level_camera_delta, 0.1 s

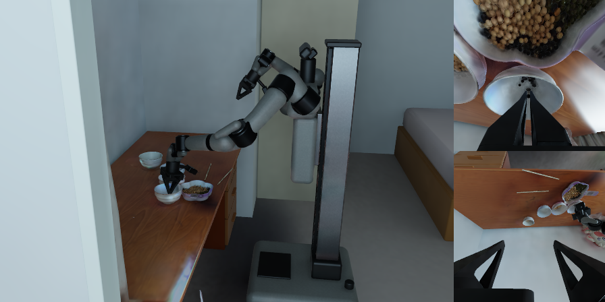R 59 471 2045, -57 82 1, -11 -7 -99, 89. L -238 795 1693, -14 99 -9, 50 -1 -87, 5. Camera 845, 0 34 94, 100 0 0

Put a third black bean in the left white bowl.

L500510502501501500496
